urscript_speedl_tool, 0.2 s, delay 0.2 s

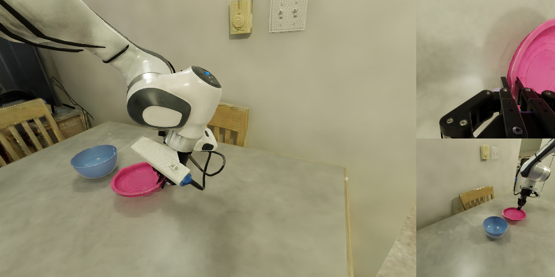R -161 374 468, -45 87 18, -77 -48 42, 11. Camera 424, -3 46 89, 100 8 0

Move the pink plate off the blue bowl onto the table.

speedl(in_tool([-0.001, -0.012, 0.022, 0.01, 0.01, 0.00]), a=5)
rq_move(254)
